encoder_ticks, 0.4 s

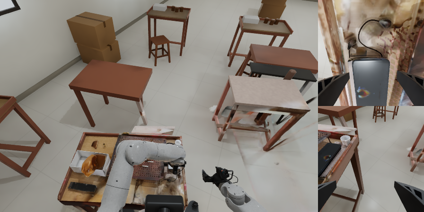R joints -6 21 -30 -133 73 8 -12, 359 -304 157, 78 23 -58, 26 -96 -3, 89. L joints 161 100 -134 -82 -13 -7 -45, 413 -76 81, 18 0 -98, -1 100 0, 86. Camera -64 22 1205, 68 2 -74, 4 -100 2
1975,2289,1704,532,2879,2139,1917,89,3882,3183,523,1120,1901,1969,1535,86

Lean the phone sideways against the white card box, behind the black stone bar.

1975,2289,1704,532,2879,2139,1917,89,3907,3195,531,1148,1901,1966,1536,87
